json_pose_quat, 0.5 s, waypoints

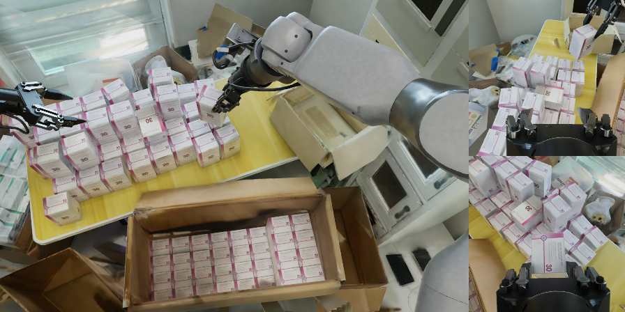R 646 21 267, 22 45 -87, 90 -43 0, 50. L 596 332 333, 35 -57 -74, -85 -53 0, 72. Camera 119 8 997, 46 -2 -89, -5 -100 0
{"right": {"position": [0.646, 0.021, 0.267], "rotation": [0.136, -0.816, -0.517, -0.219], "gripper": 0.050}, "left": {"position": [0.596, 0.332, 0.333], "rotation": [0.176, 0.815, -0.454, 0.314], "gripper": 0.072}}

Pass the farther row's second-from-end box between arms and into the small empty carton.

{"right": {"position": [0.709, -0.132, 0.247], "rotation": [0.114, -0.901, -0.343, -0.240], "gripper": 0.038}, "left": {"position": [0.596, 0.333, 0.334], "rotation": [0.174, 0.816, -0.452, 0.315]}}
